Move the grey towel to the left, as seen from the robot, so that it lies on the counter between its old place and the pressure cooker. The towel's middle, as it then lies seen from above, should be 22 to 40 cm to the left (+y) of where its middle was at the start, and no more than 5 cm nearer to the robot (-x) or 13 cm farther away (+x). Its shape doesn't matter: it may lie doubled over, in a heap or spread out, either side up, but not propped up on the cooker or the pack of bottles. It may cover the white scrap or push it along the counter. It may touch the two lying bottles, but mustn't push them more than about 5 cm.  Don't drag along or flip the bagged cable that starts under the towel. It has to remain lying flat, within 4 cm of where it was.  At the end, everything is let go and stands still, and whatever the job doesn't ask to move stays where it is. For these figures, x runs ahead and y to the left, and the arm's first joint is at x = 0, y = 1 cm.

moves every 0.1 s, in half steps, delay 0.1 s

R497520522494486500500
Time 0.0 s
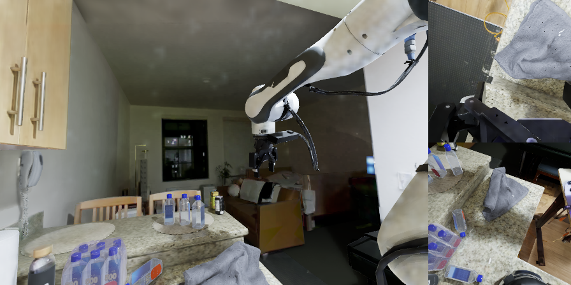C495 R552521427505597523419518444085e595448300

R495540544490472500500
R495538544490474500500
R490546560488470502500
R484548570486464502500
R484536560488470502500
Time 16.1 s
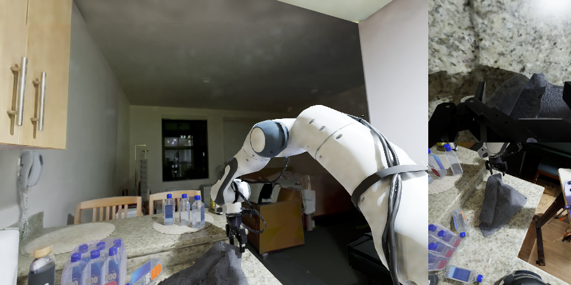C495 R525612461507599485543484411085e555486375

R503516482504502502460
R503514484504502502460
R502510488504502502460
R502506490504502502460
R500504492504500502460
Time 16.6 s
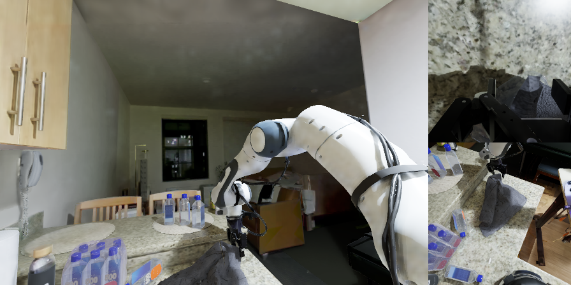C495 R526614459507599485543484411059e555486375

R500502494504500502460
R500502492504500500460
R500502492504500500465
R500486488504500500473
R497468482502500500474
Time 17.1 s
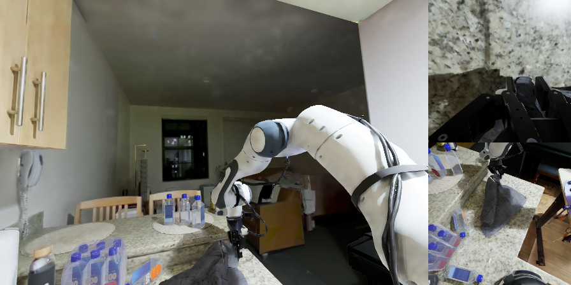C495 R525615460506599487543485411026e555485374

R497468482502500500474
R499472484
R498480486
R500486488
R500488490
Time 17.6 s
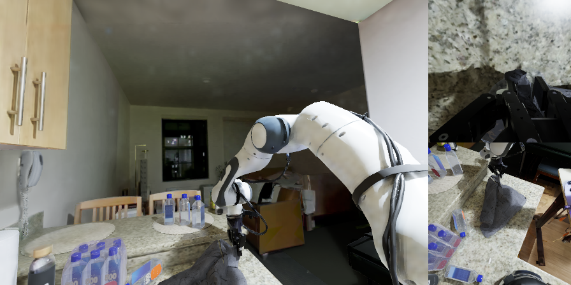C495 R525613458506599487543486411025e556483373

R500490492
R500492494
R502496498
hold
R504500502
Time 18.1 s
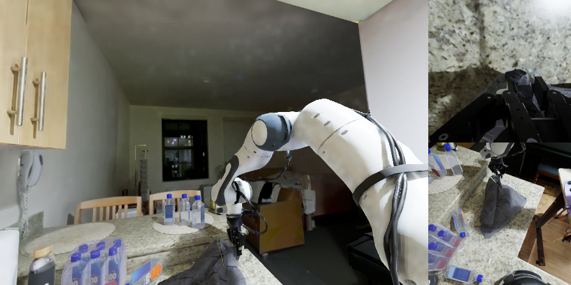C495 R525611457506599487543486411024e556482372

R504502502
R504502502
R504500502
R504500502
R504500502
R502500502
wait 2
R498476496
R494452488502498500490
R491420472504498502490
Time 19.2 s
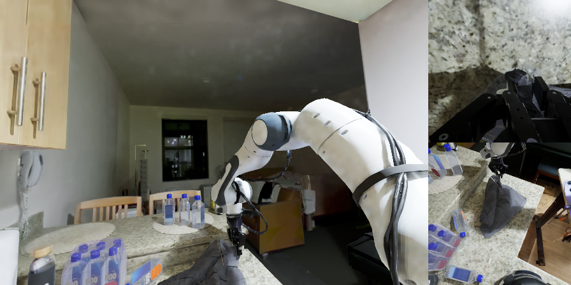C495 R525610457506599488543486411024e556480371

R488396454504498502490
R486382432506496504490
R487378412506496504490
R484382391506496504490
R480388381506494504490
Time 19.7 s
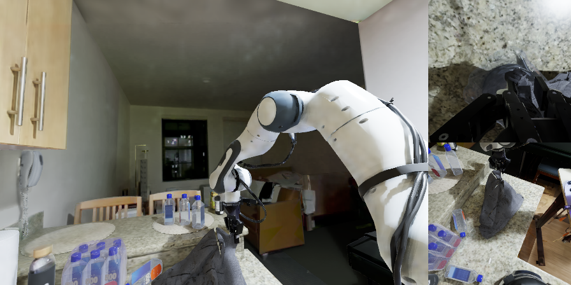C495 R521593450505600492545491411024e559469361

R474394373506494506490
R470398371508492506490
R474400371508492506490
R480400373508492506490
R490402378508492504490
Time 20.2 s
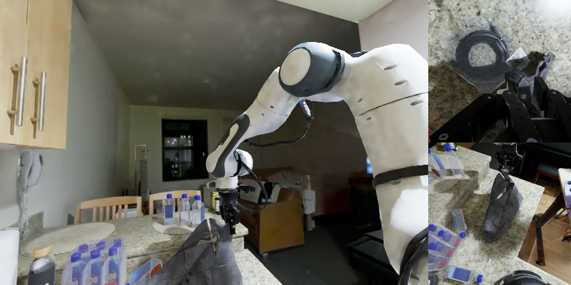C495 R515575429502600496549495413024e567455341

R498402382506492504490
R492422390504492502490
R481438397502494502490
R483460423
R466488437
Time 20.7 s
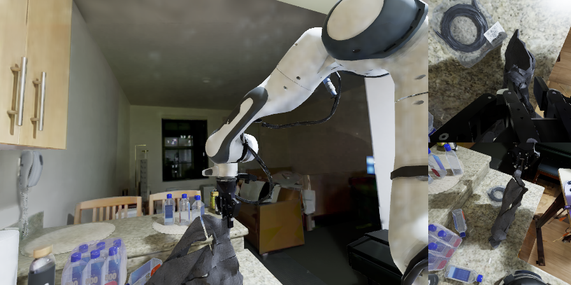C495 R511561407500600500554500416024e576448322

R452508444
R449514456
R435528470500498502490
R426542486
R426546496
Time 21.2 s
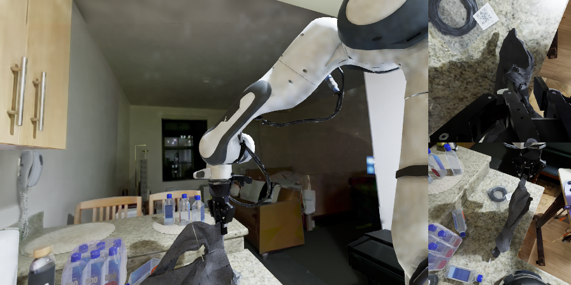C495 R505563399501600500554500416024e577447319

R427556520
R427562540
R430560556
R434560574
R437560586
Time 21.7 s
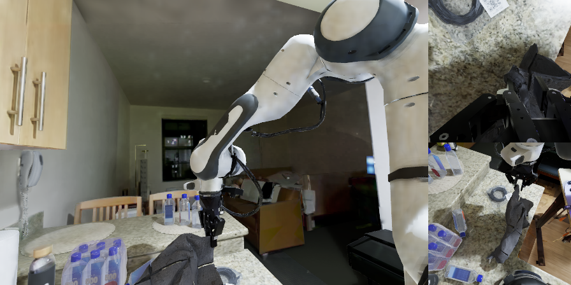C495 R495574400500600501555501416024e569450327

R443558594
R449562600
R453566604
R455570605
R461552581
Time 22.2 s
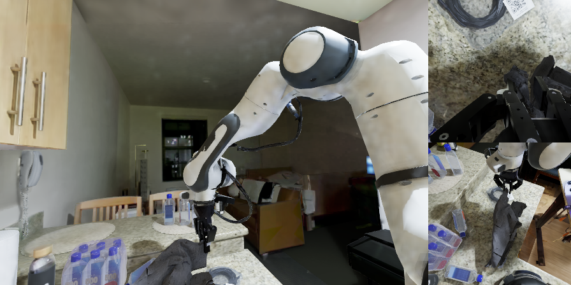C495 R490584413500600501553500415024e559456339

R461558577
R462562575
R461572581
R468558567
R468568567
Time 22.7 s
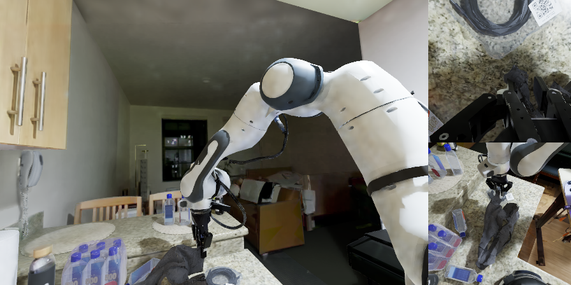C495 R486594423500600501552500415023e553464349

R470576565
R470578565498494500490
R470588565498494500490
R470596567498494502490
R474574557500494502490
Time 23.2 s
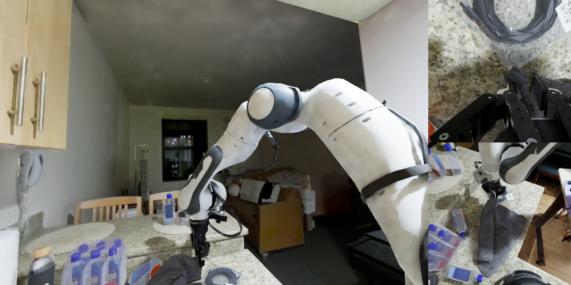C495 R484605429501600500553500415023e547472357

R478560551
R480546545
R483532537500496502540
R485526532500496502540
R487520528500496502540
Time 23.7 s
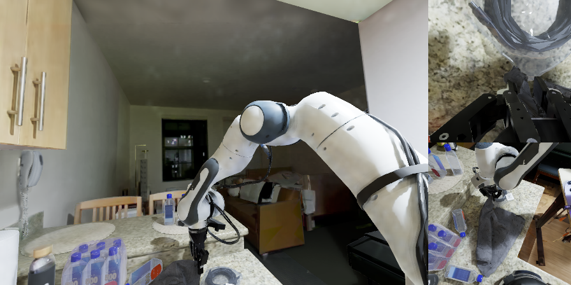C495 R482614433501600500553500415027e544479362

R489516526498496502540
R491504524498496502540
R495492522498496502535
R501460518498496502527
R510430512498498500518
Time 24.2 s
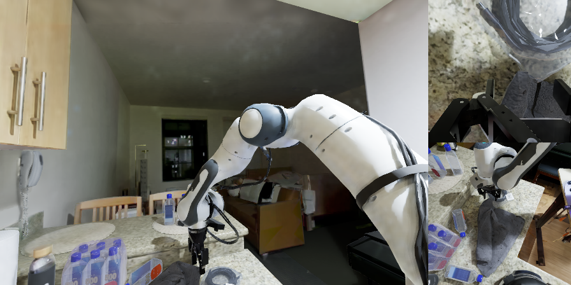C495 R481614436500600501554501416071e544479362

R518392507496498500509
R526362501
R528354497
R530358491496496500500
R525406483494496500500
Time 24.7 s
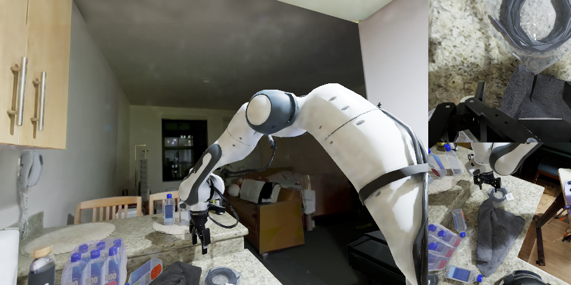C495 R483595440500600502553502415085e548473359

R519450479494496500500
R515486476494496500500
R511504478494496500500
R509506482494496500500
R506502486494496500500
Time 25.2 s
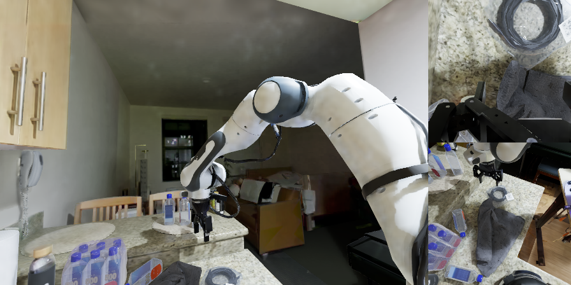C495 R485586439501600502553501416085e552468355

R504498490
R502496494
R500494496
R498494498
R498494498
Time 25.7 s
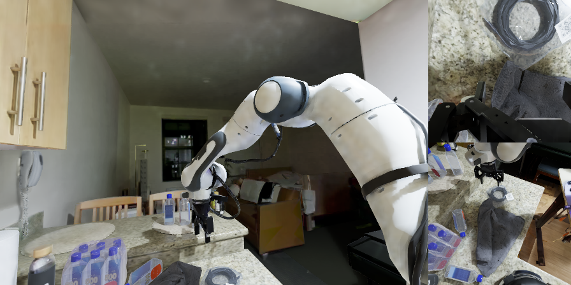C495 R486587437501600500555500416085e552467355

R498496498
R498500500
R498502500
hold
hold
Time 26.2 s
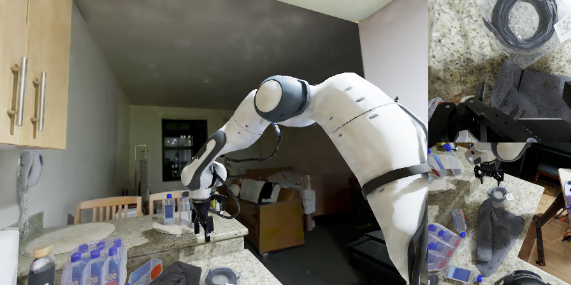C495 R486586437501600500555499416085e553467355

hold
hold
hold
hold
hold
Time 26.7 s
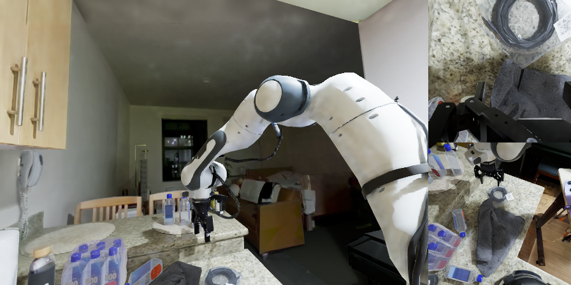C495 R486586437500600500555499416085e553467355

hold
hold
hold
hold
hold
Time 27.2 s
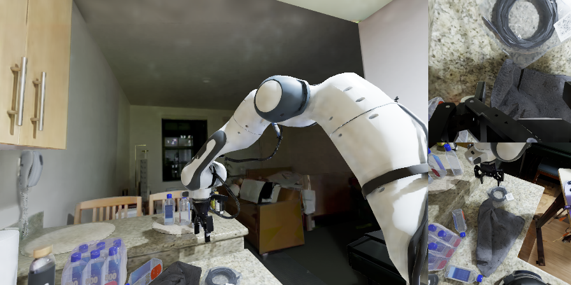C495 R486586437500600500555499416085e553467355

hold
hold
hold
hold
hold
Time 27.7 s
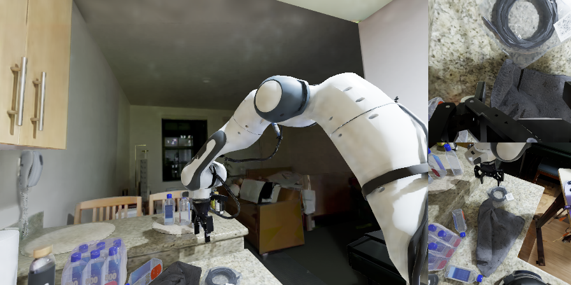C495 R486586437501600500555499416085e553467355

done
